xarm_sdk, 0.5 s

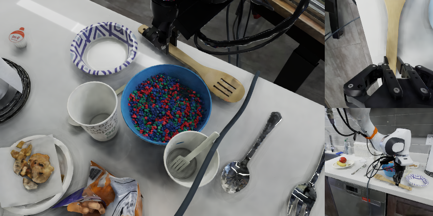R 558 -195 27, 0 0 -100, 100 7 0, 24. Camera 853 121 559, -30 -34 -89, -75 66 -1
arm.set_servo_cartesian([557.7, -195.1, 27.4, 180.0, 0.2, 94.1])
arm.set_gripper_position(229)

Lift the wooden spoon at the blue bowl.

arm.set_servo_cartesian([562.2, -197.1, 10.0, 179.6, 0.6, 93.8])
arm.set_gripper_position(4)
